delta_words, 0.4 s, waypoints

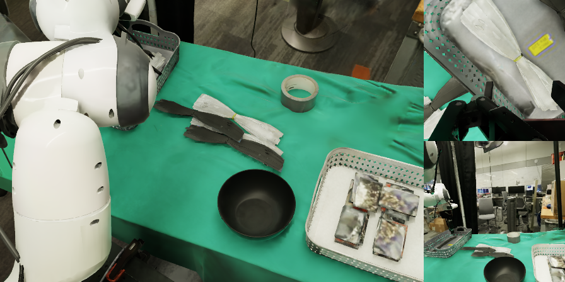R -219 858 829, 11 99 -1, -45 6 89, 66. Camera 961, 0 83 56, 100 0 0

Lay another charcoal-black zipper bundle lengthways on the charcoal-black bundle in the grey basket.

R right 65 up 20 near 45 tipaway 3 cw 37 tipright 1 close 1
